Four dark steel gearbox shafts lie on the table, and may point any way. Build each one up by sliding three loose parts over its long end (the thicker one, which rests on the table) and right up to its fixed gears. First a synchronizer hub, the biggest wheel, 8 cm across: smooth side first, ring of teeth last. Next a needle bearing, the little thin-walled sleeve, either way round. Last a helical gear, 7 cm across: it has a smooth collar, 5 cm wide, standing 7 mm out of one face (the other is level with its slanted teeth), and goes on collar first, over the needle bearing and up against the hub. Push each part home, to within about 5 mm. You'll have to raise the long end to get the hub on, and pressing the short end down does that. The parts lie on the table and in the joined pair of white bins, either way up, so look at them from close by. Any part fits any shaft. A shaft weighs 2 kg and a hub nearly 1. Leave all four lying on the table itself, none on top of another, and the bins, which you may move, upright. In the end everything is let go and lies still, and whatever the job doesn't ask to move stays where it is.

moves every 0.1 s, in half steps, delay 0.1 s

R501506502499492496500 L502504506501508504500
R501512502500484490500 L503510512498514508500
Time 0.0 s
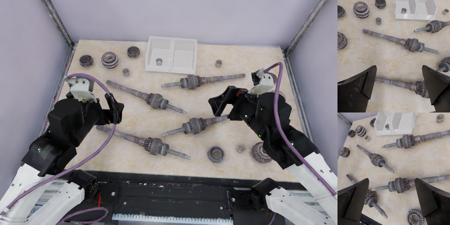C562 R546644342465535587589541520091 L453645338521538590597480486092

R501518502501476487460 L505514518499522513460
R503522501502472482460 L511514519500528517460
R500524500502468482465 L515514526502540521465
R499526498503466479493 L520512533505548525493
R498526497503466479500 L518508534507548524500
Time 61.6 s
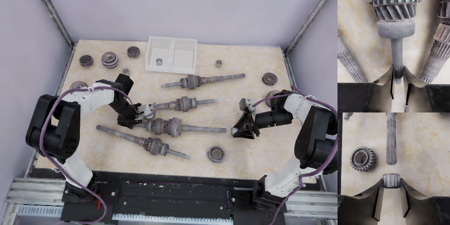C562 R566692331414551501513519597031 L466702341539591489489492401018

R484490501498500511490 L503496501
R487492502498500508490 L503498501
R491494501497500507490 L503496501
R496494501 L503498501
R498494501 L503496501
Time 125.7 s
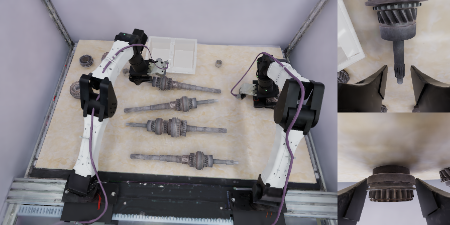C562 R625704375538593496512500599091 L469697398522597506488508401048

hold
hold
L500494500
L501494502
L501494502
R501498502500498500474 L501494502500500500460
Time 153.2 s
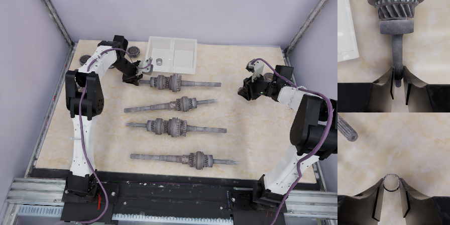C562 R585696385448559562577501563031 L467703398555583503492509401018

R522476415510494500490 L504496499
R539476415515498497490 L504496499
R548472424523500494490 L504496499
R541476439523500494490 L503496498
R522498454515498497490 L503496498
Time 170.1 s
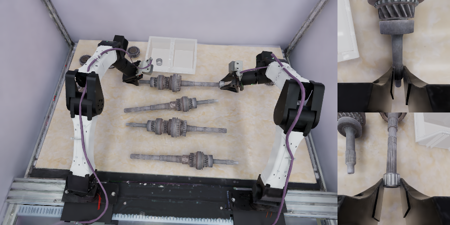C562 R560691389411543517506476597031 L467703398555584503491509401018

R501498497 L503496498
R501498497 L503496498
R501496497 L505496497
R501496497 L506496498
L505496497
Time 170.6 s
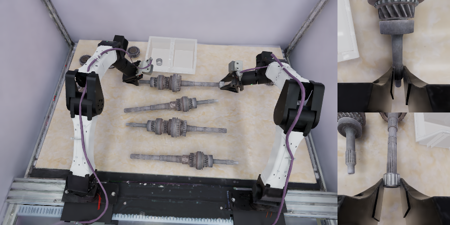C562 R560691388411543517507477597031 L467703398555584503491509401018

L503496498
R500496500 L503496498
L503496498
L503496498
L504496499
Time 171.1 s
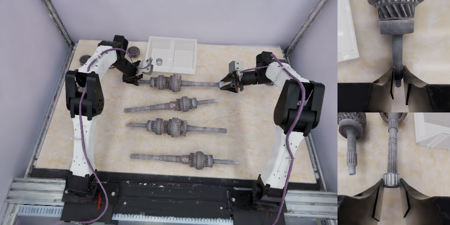C562 R560690388411543517507477597031 L467703398555584503491509401018

L503496498
L503496498
R482504505494502499490 L503496498
R463506510487506499490 L505496497
R437510514480508499490 L503496498
R418512514476508497490 L503496498
R412512516473510496490 L503496498
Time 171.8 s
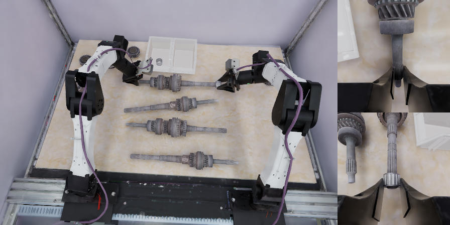C562 R553691389411543515509484598031 L467703398555584503491510401018

R413512518469510497490 L505496497
R416512526474512498490 L503496498
R417510534482510498490 L505496497
R419510531487508499490 L505496497
R425510524493506497490 L505494497
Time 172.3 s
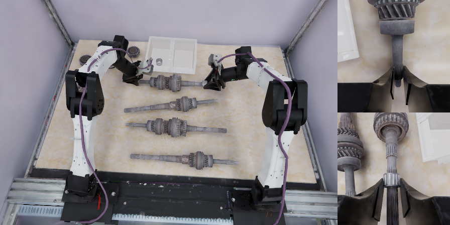C562 R538692390413547513514498599031 L467703398554584503491510401018

R436510519498506497490 L505494497
R441510516 L505494497
R446510513 L505494497
R447508511503498501490 L505494497
R452508511505496504490 L505494497
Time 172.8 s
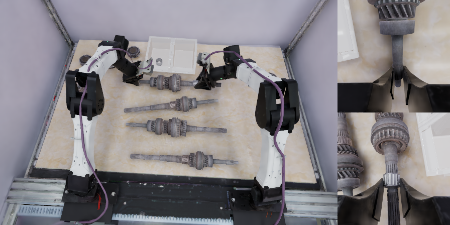C562 R531693391415550515517501598031 L467703398554584504491510401018

R453508510503492505490 L505494497
R451508514504490507490 L505494497
R450508515504490509490 L505494497
R446508517504490509490 L505494497
R446506517504492509490 L505494497
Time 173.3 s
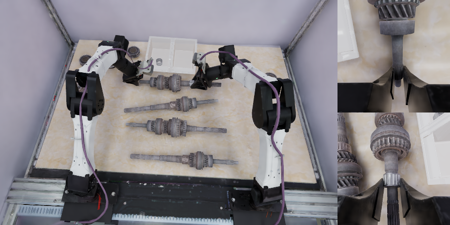C562 R526694392414549513515501599031 L467703398554584504492510401018

R446506517504494507490 L505494497
R451506516504494507490 L505494497
R452506515506496506490 L505494497
R460504515505496504490 L505494497
R461504514505496504490 L505494497
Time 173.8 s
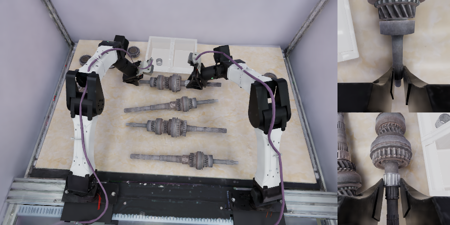C562 R522695392413548512515501599031 L467703398554584504492510401018

R460504512505494504490 L505494497
R456504510505494504490 L505494497
R453504510505492504490 L505494497
R461504510505494504490 L505494497
R465504509505494504490 L505494497
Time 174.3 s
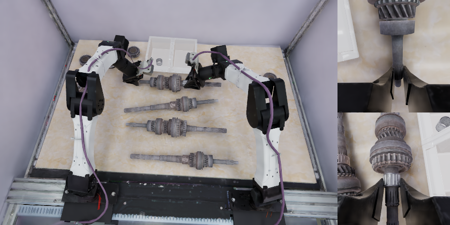C562 R519695393413548512514501599031 L467703398554584504492510401018

R470504509503494505490 L505494497
R472502509503494505490 L505494497
R472502509503494505490 L505494497
R472502509503494505490 L505494497
R476502507505494504490 L505494497
R487502506504498502490 L505494497
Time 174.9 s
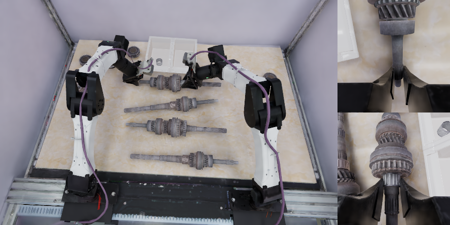C562 R516695393412547510512501599031 L467703398553584504492509401018

R493502504 L505494497
R493502504 L505494497
R493502504 L505494497
R494500506 L505494497
R496500505 L505494497
R495502503 L505494497
R495500503 L505494497
R495500503 L505494497
R495500503 L505494497
R495502503 L505494497
R499500503 L505494497
R501500502500500500490 L505494497
R500500500500500500526 L506494498
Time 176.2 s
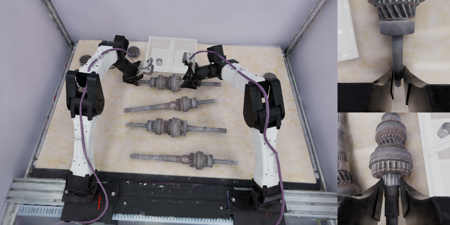C562 R516695393412547511513501599031 L467703398553584504492509401018

R500500500500500500526 L505494497
R503502501499500498522 L505494497
R511506498496502498505 L506494498
R510508493495502496500 L506494498
R509510492495502496500 L506494498
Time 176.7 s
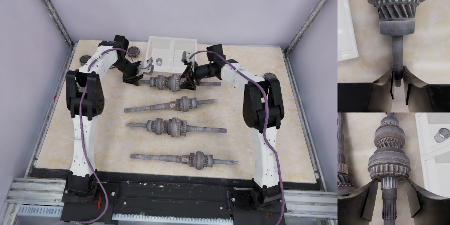C562 R515694395411545511512499599055 L467703398553585504492509401018

R509510492493502497500 L506494498
R507488493493502497500 L506494498
R504466495492504496500 L506494498
R532438500495514496500 L506494498
R557416510498524497500 L506494498
R587418514501534497500 L506494498
R611422517502538496500 L508494497
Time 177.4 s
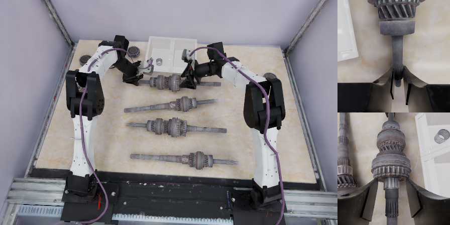C562 R516688393411545512515503599055 L467703398553585504492509401018

R628442525503544493500 L506494498
R631462530504544492500 L506494498
R626478526502544492500 L506494498
R619480523503542491500 L506494498
R621476525504542492500 L506494498
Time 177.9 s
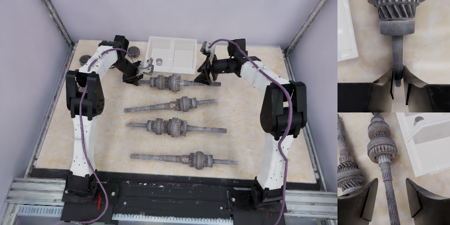C562 R533682395415545527532504595055 L467703398553585504492509401018

R625472524506542491500 L506494498
R627472523506542491500 L506494498
R628476522506542491535 L506494498
R627478520506542491535 L506494498
R626482518506542491526 L506494498
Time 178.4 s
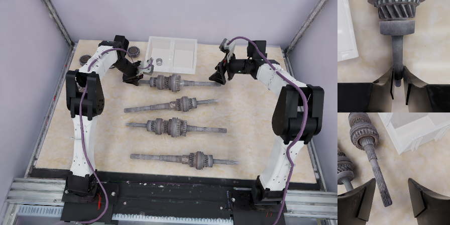C562 R553680398422546543551505586089 L467703398553585504492509401018

R626484518506542491500 L508494497
R628482517506542491500 L506494498
R628482517506542491500 L506494498
R629484516505542489500 L506494498
R629486516505542489500 L506494498
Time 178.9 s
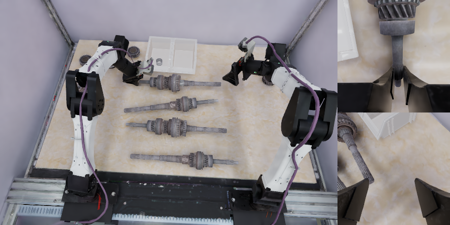C562 R570680400431546555564505576090 L467703398553585504492509401018

R628488515505542489500 L506494498
R630490513505544489500 L506494498
R630494511505544489500 L506494498
R630494511505544489500 L506494498
R633498511505544489500 L506494498
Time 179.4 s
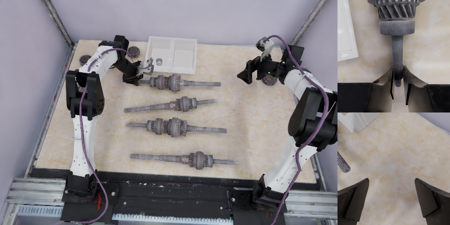C562 R590680402444547568579504562090 L467703398553585504492509401018

R633502511505544489500 L506494498
R633510511503546491500 L506494498
R633518511505544489500 L506494498
R633526514503544491500 L506494498
R627534513503542491500 L506494498
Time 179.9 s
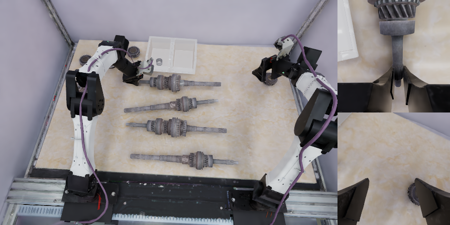C562 R606679405458545578588500548090 L467703398553585504492509401018

R606532510502536492500 L506494498
R584536506500530493500 L506494498
R567536503498526494500 L506494498
R559542501498522494500 L506494498
R558546497497522495500 L506494498
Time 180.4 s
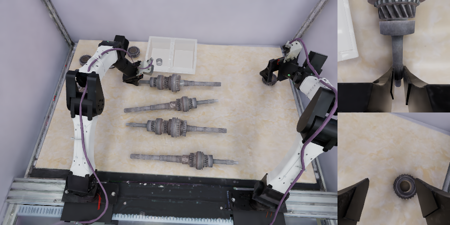C562 R617684407467545583593499538090 L467703398553585504492509401018

R556544493495522496500 L506494498
R555540492495520496500 L506494498
R552536491494520494500 L506494498
R549536491494520494500 L506494498
R549536491494520494500 L506494498
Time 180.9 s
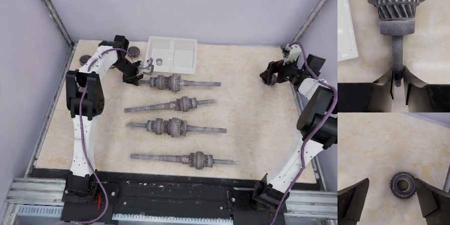C562 R619689407468546583594501535090 L467703398553585504492509401018

R549534491496520493500 L506494498
R549530491497518495500 L506494498
R547526490497518495500 L506494498
R545522489497516495500 L506494498
R543520488497516495500 L508494497
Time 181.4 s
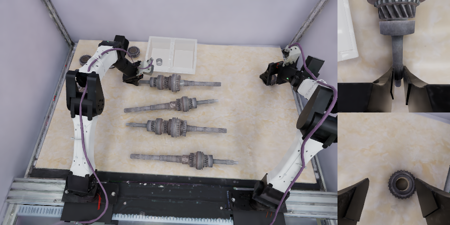C562 R620691407469547583594501534090 L467703398553585504492509401018

R541518489497516495500 L506494498
R541518489497516495500 L506494498
R538518491497514495500 L506494498
R527512494497510495500 L506494498
R512506499499506496500 L506494498
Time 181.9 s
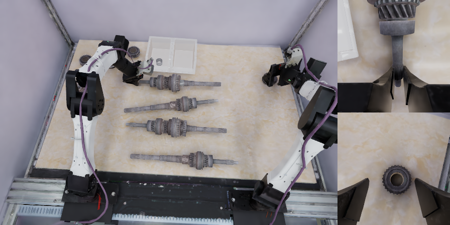C562 R625693406475548584596500528090 L467703398553585504492509401018

L506494498
R496500501 L506494498
R494496502 L506494498
R495494503 L506494498
R496494501 L506494498
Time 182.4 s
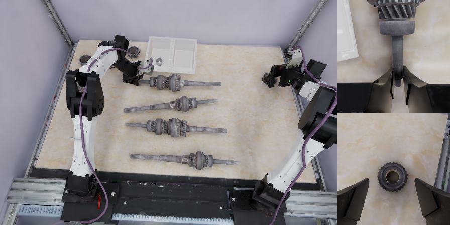C562 R626694405478549584596499526090 L467703398553585504492509401018

R497496499 L506494498
R496496501 L506494498
R498496501 L506494498
R498496501 L506494498
R497496499 L506494498
R498502504 L506494498
R498510508 L506494498
R500516510 L506494498
R498524511 L506494498
R496530512 L506494498
R495532513 L506494498
R496522512 L506494498
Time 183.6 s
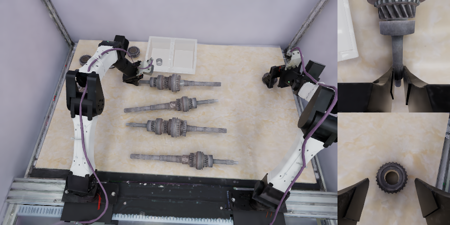C562 R626697406478549584596499526090 L467703398553585504492509401018

R496518512 L506494498
R497516514 L506494498
R497516514 L506494498
R496518515 L506494498
R497518517 L506494498
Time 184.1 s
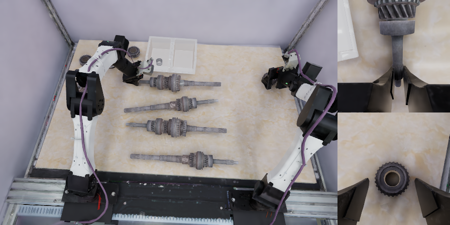C562 R626700407477549584596499527090 L467703398553585504492509401018

R498514516 L506494498
R501508516 L506494498
R503502515 L506494498
R503496515 L506494498
R503494515 L506494498
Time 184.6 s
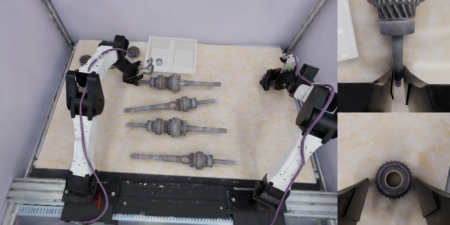C562 R625703407477550584596500527090 L467703398553585504492509401018

R503496515 L508494497
R503496512 L506494498
R503496508 L506494498
R502498503 L506494498
L506494498
L506494498
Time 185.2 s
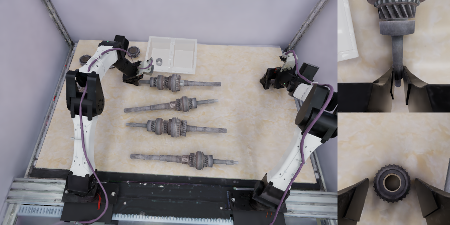C562 R625703409477549584596499527090 L467703398553585504492509401018

L506494498
L506494498
L506494498
R500500500500500500460 L506494498
R500500500500500500460 L506494498
R500500500500500500470 L506494498
R500500500500500500483 L506494498
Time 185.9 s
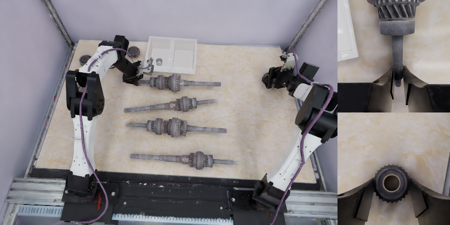C562 R626703409477549584596499527067 L467703398553585504492509401018

R500500500500500500483 L506494498
R499500498498500501483 L506494498
R500486500503500501490 L506494498
R500472500504500499490 L506494498
R499460498507500500490 L506494498
R499448498509500499490 L506494498
R496442491506498498490 L506494498
R495440482502498499490 L506494498
R493432468494498494490 L506494498
R492424457488496489490 L506494498
R490420446480492482490 L506494498
R487418439476488475490 L506494498
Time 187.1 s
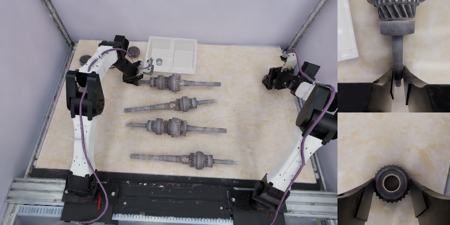C562 R624702403478557579597502526068 L467703398553585504492509401018

R485420435473484470490 L506494498
R484422434470482467490 L506494498
R483424432468482466490 L506494498
R484428426465482466490 L506494498
R485434421462482465490 L506494498
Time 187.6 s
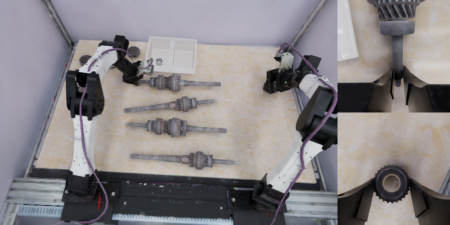C562 R621698391481577560594496534068 L467703398553585504492509401018

R486436415460482466490 L506494498
R485440411460482466490 L506494498
R485440411459482468490 L506494498
R486442408459484468490 L506494498
R486442408459484468490 L506494498
